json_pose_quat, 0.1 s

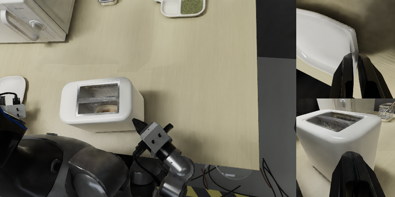R 124 -139 153, 60 79 -12, 78 -61 -11, 0. L 149 406 16, 32 39 -86, -92 -9 -38, 7. Camera 29 -298 713, 27 22 -94, 12 -97 -20
{"right": {"position": [0.124, -0.139, 0.153], "rotation": [0.327, -0.686, -0.296, -0.578], "gripper": 0.000}, "left": {"position": [0.149, 0.406, 0.016], "rotation": [0.261, -0.738, 0.623, 0.004], "gripper": 0.007}}

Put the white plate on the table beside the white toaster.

{"right": {"rotation": [0.327, -0.686, -0.297, -0.578]}, "left": {"rotation": [0.263, -0.738, 0.622, 0.002], "gripper": 0.000}}
